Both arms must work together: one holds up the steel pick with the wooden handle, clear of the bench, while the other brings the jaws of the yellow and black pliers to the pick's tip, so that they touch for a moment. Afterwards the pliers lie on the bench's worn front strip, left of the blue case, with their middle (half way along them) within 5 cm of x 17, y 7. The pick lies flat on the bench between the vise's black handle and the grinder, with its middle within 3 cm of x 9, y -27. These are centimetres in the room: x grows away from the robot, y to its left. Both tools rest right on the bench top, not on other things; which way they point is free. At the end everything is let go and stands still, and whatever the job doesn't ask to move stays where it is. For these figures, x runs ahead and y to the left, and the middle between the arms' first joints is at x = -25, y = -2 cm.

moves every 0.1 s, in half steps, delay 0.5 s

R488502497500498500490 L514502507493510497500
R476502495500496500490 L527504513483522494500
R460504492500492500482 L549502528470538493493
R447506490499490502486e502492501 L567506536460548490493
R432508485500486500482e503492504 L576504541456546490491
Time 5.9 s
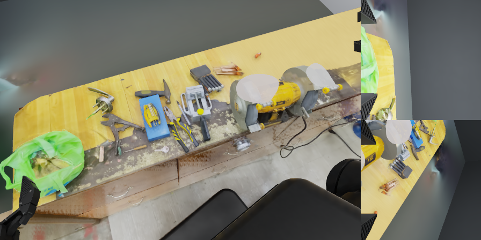C563 R606593361427559534542499591108e653603273 L393624277467526591594504533108e468655179

R426510483501486498488 L579508544454542489494
R416510480499484497483 L564506537463532494494
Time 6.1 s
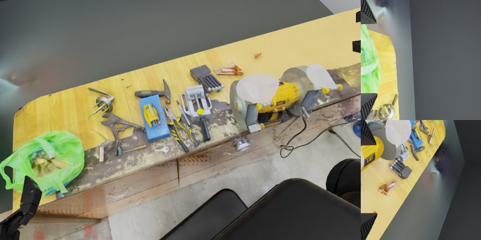C563 R605593360427559534541499591105e652603273 L395625278473530591596503528108e463654179

R413510479499484497487 L545504526473520496500
R412510476499484497482 L534504521477510498494
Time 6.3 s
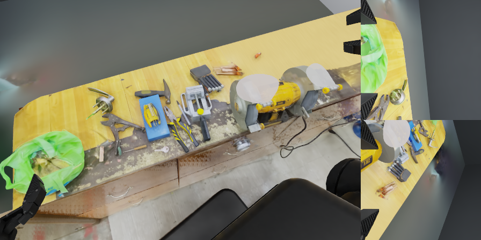C563 R600594360425559531539500592095e652603274 L402626281489543590599502512106e451648177

R413512474499484497487 L534506521477510498495e442400515
R415512475498484495482 L543508522474510499493e450398531
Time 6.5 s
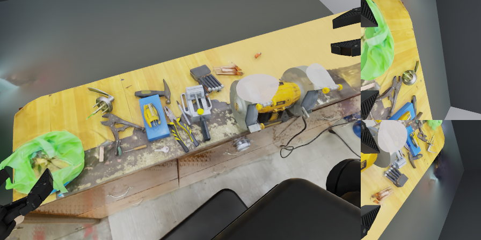C563 R593595358424559528534500594085e652603275 L410627285505557582600498495100e436638179

R415514473499484493487 L545510526474508499495
R416514471499486493483 L548510529474506499493
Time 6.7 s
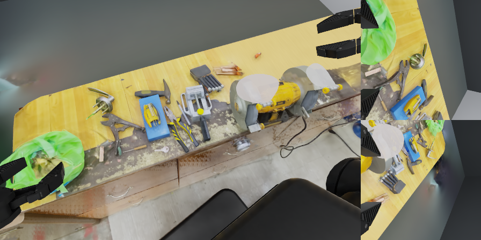C563 R585596356423559524529500596076e652603277 L418628289516566574599494484097e426627182

R416516467499486493488e491470538 L554512530473504501495
R419516466500486491485e491462538 L556516531475500501494
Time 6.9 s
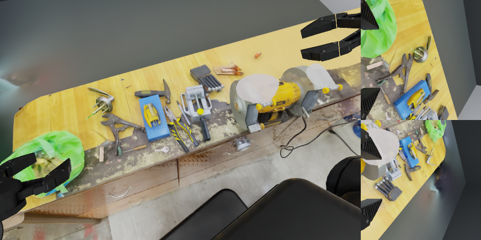C563 R576597354422560519524500597066e650603281 L422629291520571567598491481094e420618182

R422522468499486488490 L559518530475498501495
R425522467501486489494 L566524534473494501494
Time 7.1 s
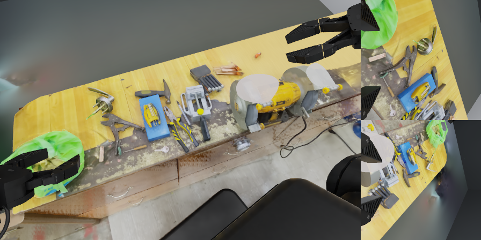C563 R567598351423562515519501598056e649602285 L428630294523577560597488478091e415608186

R428522466500488491500 L573528537472490502495e510432571
R439520469500490491500 L588540539471480506494e518432575
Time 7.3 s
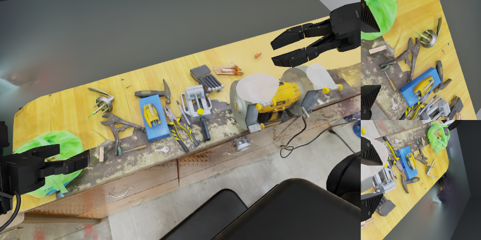C563 R559600348423563511515501599047e648600290 L434631296525582552596485477087e413601193

R451518477500490491500 L598544540469474510500
R464512483498494495500 L609554536471470510500
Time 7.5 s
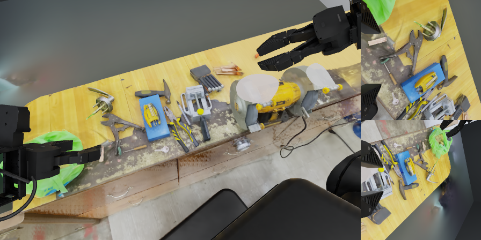C563 R550602345425566507510501599039e647596294 L441632299525586544596483479084e412595201

R473512487498496495500 L611552537475466510500
R487508494 L615554533477464511500
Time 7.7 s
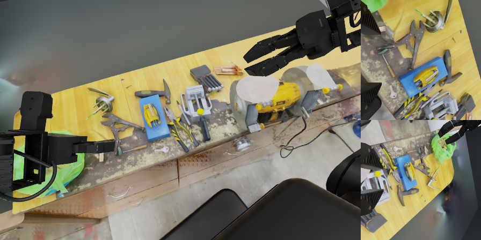C563 R542604342427568504506500600036e645592298 L449634303524590536597481483081e413589209

R496504498 L617552533480460510500
L614550530482460509500
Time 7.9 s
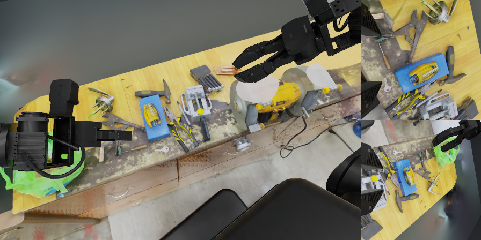C563 R536606339429571501502500600036e643588302 L459638308520594529598481494078e415583217

L606548528484462510500
L579536520488472507500
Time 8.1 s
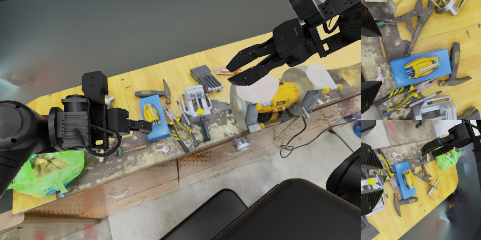C563 R533607337430572500500501600036e642585304 L470642313514597522598484509076e419581227

L556526513491480505500
L522514510496488505500
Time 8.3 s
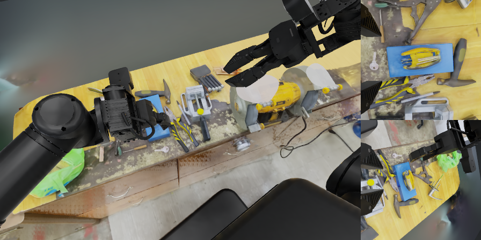C563 R532608337431572499500501600036e642584305 L482647318507598516596489525076e426581237

L509506500
hold
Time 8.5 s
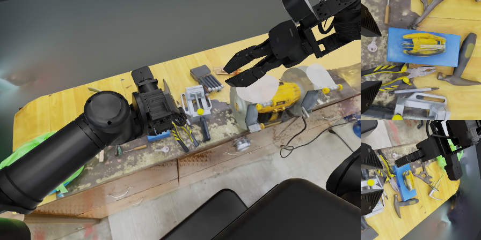C563 R532608337431572499500501600036e642584305 L493652321501599510592495540076e433583246

hold
hold
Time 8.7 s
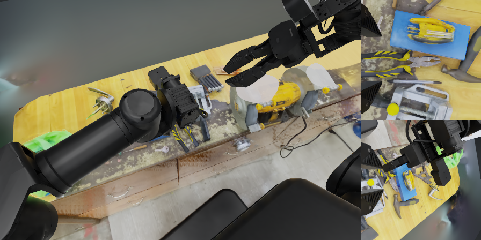C563 R532608337431573499500501600036e642584305 L501655323498600507588498548076e441584252

L501526498
L504550495
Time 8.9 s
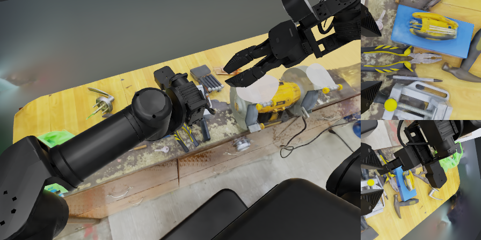C563 R532608337431573499500501600036e642584305 L503656324497600505586500550076e443585254

L505570494
L504578495
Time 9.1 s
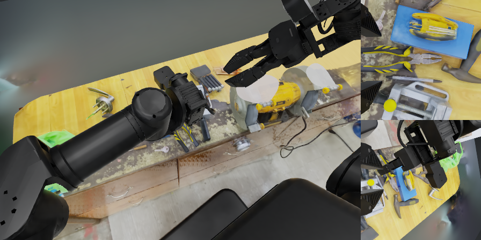C563 R532608337431573499500501600036e642584305 L503656324497600505586500551076e444585254

L502560496e505542498
L502538496e504532497
L505516498
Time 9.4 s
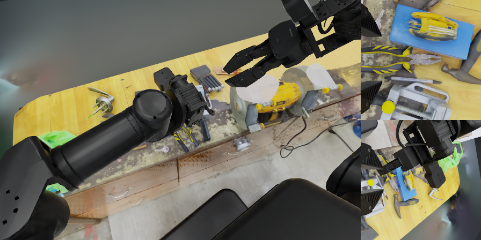C563 R532608337431573499500501600036e642584305 L503659324496600506586500551076e444586254

L504504502
hold
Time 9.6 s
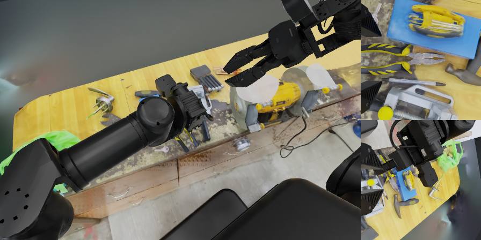C563 R532608337431573499500501600036e642584305 L503667323496600506586500551076e444590254

hold
L504500500
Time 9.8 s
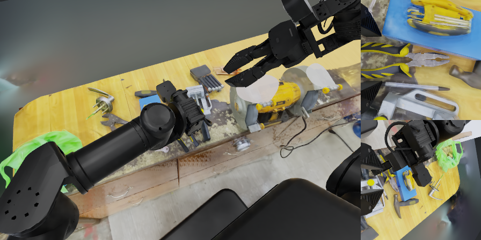C563 R532608337431573499500501600036e642584305 L503672323496600505586501551076e445593254

hold
hold
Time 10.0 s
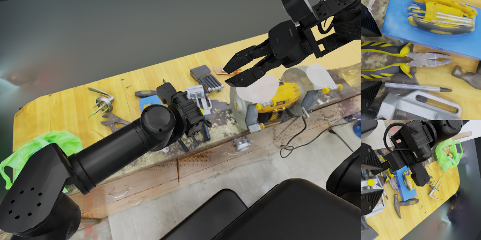C563 R532608337431573499500501600036e642584305 L503673323496600505586501551076e445595254

hold
hold
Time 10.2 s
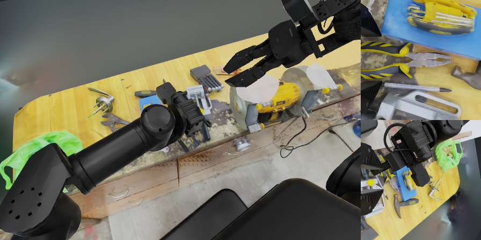C563 R532608337431573499500501600036e642584305 L503673323496600505586501551076e445595254

hold
L500500500501500498462
L500500500501500498462
L498500499500500500471
L498500499500500500480
L498500499500500500480
L498500499500500500480
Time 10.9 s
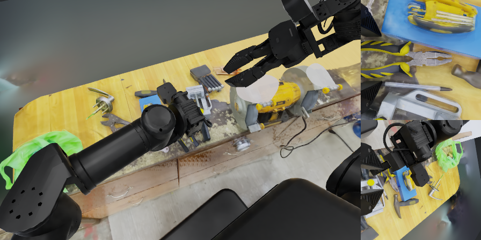C563 R532608337431573499500501600036e642584305 L503673323497600505586500551072e445595254

L500484500502500501490
L502468501503500504490
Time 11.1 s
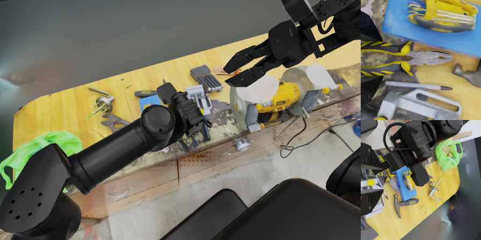C563 R532608337431573499500501600036e642584305 L504674323497600505586500551059e445595254

L505444503507500503490
L509432500509500504490
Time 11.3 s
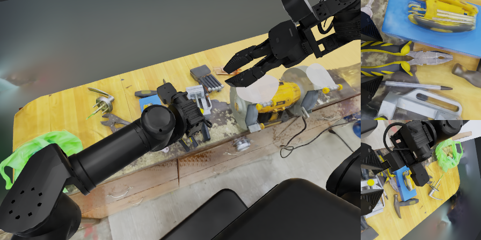C563 R532608337431573499500501600036e642584305 L504674323497600505586500551059e445595254

L507440499506500501490
L507452499
L499474502
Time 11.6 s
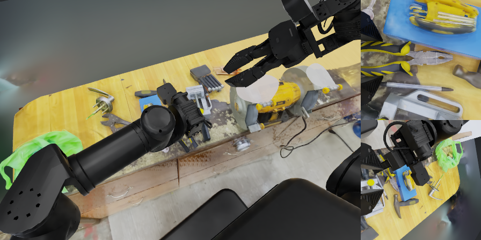C563 R532608337431573499500501600036e642584305 L503672322496600505586501551059e444594254

L501488503
L501496503
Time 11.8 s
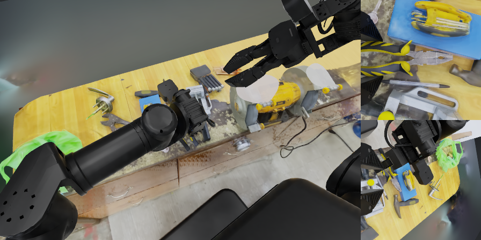C563 R532608337431573499500501600036e642584305 L504667322494600507586501551059e444592254

L501496503
L501496503
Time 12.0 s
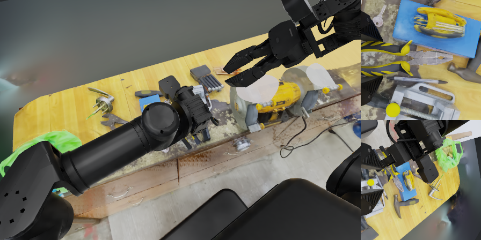C563 R532608337431573499500501600036e642584305 L505661322494599509586500551059e443590254

L501496503
L501496503
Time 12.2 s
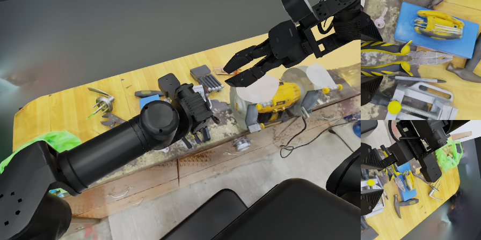C563 R532608337431573499500501600036e642584305 L505660321495599509586500551059e443589254

hold
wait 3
R481508493505500513500 L484490488506510501490
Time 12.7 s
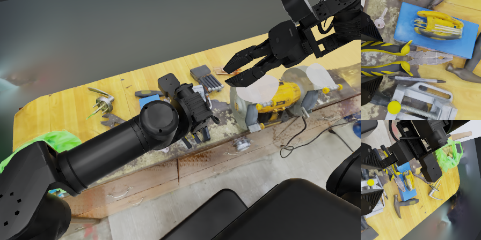C563 R532608337431573499500501600036e642584305 L505659322495599509586500551059e443589254

R464516487508500526500 L466482477511520501490
R439540469507496528500 L436470457517532501490
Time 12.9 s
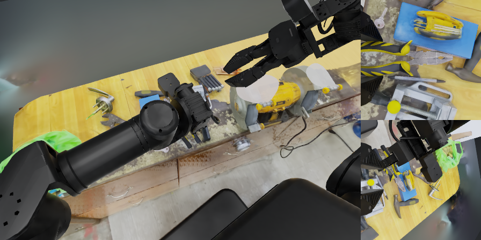C563 R532608337431573499500501600036e642584305 L505659322495599509586500551059e442589253

R415552460507492528500 L423462439521542501490
R404570446502486505500 L408466423519544502490e404460377
R403578443501484483500 L408472414517542501490e416468365
R410574446504482469500 L400484408512536503490
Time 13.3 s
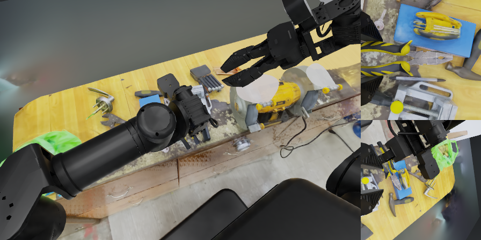C563 R529608337426568501500498600036e643588303 L503658320495599513589499546059e439588251

R424574455503484461500 L404492404508532502490
R428572459505484456500 L408492405506526501490
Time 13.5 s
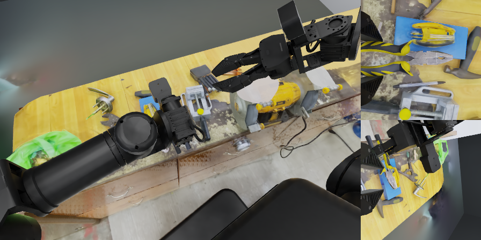C563 R521611335419559503499493600036e644593300 L496654315497598520594496534059e431585242

R428572461506484454500 L405492406505522503490
R423574461506486454500 L406490409503518504490e494514373
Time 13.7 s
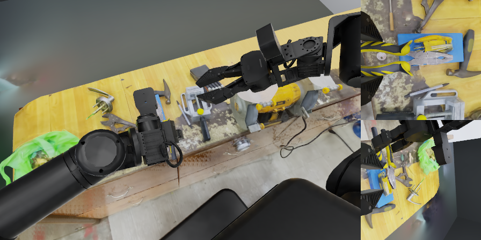C563 R511618330419558501495492600036e641589304 L486651307501596528598494517059e421582229

R418576463504486453500 L403486410502514505490e505514383
R414586461504488453500 L411482418500512504490
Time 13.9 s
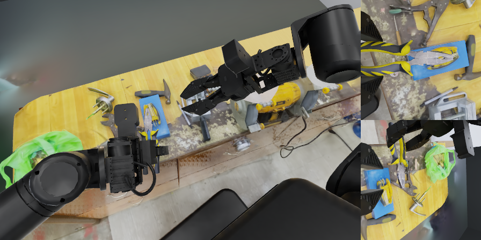C563 R502625325426567497489492599036e631573315 L476650298504595531600495504059e414580214

R407590463505490456500 L414478424500508504490
R421594467505492467500 L435478447501504503490
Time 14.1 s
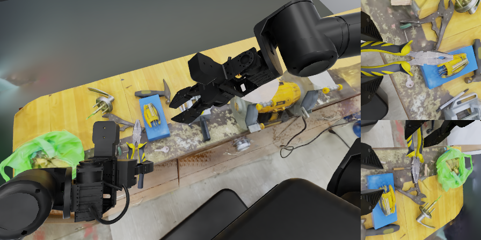C563 R494632321438578494482493598036e614558322 L466649287507594533600495494059e411581200

R432594475504496478500e362564470 L454482462501502503490
R467580486500498487500e427568494 L482492482
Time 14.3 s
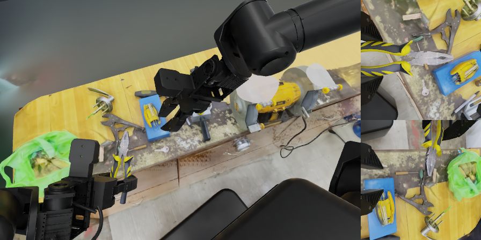C563 R486640317452588493477495597036e593548325 L456648278507594533599497486059e411582187

R488564488 L494496495
R500532496
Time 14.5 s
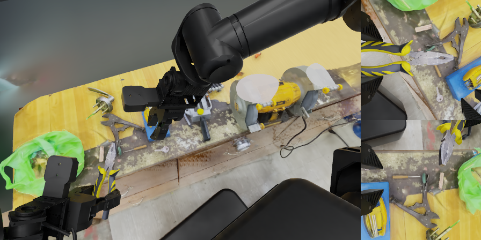C563 R478648314468595493473498596036e569544324 L447646269507594532598499482059e412582177

R501510498
hold
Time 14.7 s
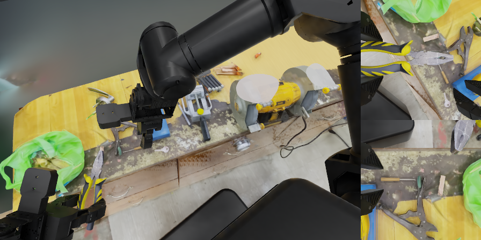C563 R470658311478597495470499596036e552548320 L441644264507594532598500480059e414582170

hold
hold
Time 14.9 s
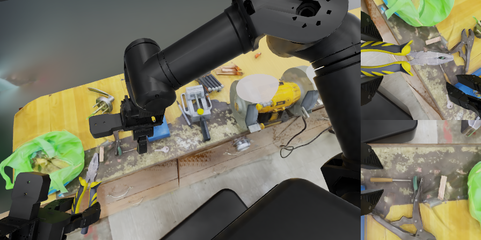C563 R467665310482598494470500595036e545554319 L439644263506594533598500480059e414582168

hold
R497506501500502500500
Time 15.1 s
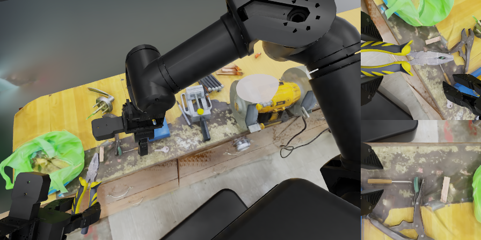C563 R467668309482598494470501595036e544556320 L439644263506594533598500480059e414582168

R495514502500504500500
R497514501
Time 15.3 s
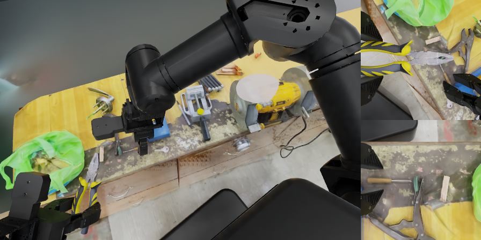C563 R467668310482598494470500595036e544556320 L439644263506594533598500480059e414582168

R500516500500502500489e504528511
R499516502500502500489e505534513
R499514497497502501490
R498510499500502500495
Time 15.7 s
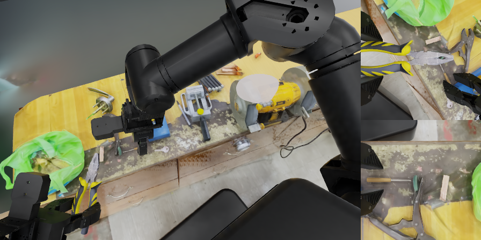C563 R466669310482598494470500596036e544557320 L439644262506594533598500480059e414582168

R500506500
R501506498
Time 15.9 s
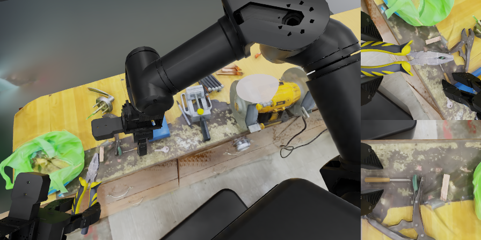C563 R466670310482598495471500596034e543558320 L439644262506594533598500480059e414582168

R502504501e506516507
Re506516507
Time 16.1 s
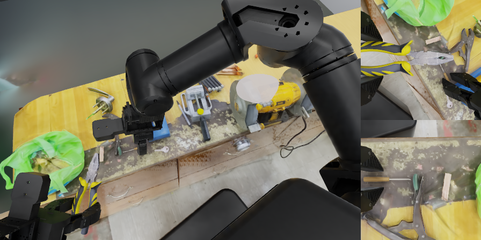C563 R466672310482598494472500596027e544561321 L439644262506594533598500480059e414582168

R503504499
R503504499
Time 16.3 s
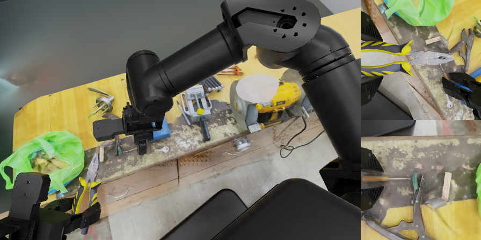C563 R466672310482598495472500596024e543562321 L439644262506594533598500480059e414582168

R503504499
R504504500
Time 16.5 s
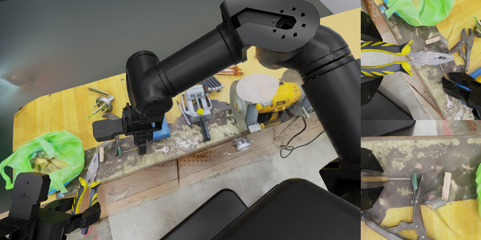C563 R466673310482598495472500596024e543563321 L439644262506594533598500480059e414582168

R504504500
R504504500
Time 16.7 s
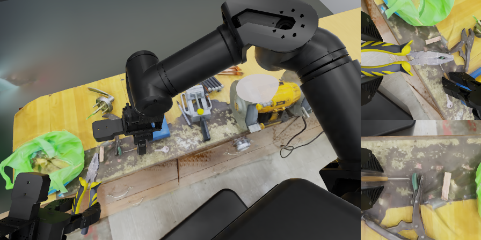C563 R465673310482598495472500596024e544564322 L439644262506594533598500480059e414582168

R504502500498500499477
R504498500498500499477
R504482497498500499485
R504466497500500500493
R497434501499504506493e530482512 L508510511500496500490
